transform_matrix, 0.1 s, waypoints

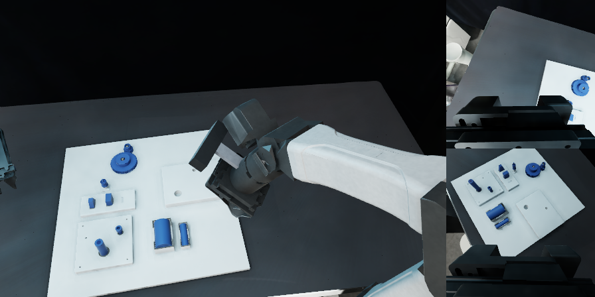R 255 -90 89, 27 40 -88, 84 -53 1, 28. L 353 358 110, 41 13 -90, 30 -95 0, 24. Camera -115 0 707, 64 -10 -76, -15 -99 0
right matrix: 0.464 0.845 0.265 0.255 0.743 -0.535 0.402 -0.090 0.482 0.011 -0.876 0.089; gripper: 0.028
left matrix: 0.860 0.299 0.414 0.353 0.268 -0.954 0.133 0.358 0.434 -0.003 -0.901 0.110; gripper: 0.024

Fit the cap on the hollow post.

right matrix: 0.466 0.845 0.262 0.251 0.743 -0.535 0.403 -0.093 0.480 0.007 -0.877 0.089
left matrix: 0.857 0.302 0.417 0.354 0.271 -0.953 0.133 0.358 0.438 -0.001 -0.899 0.109; gripper: 0.025
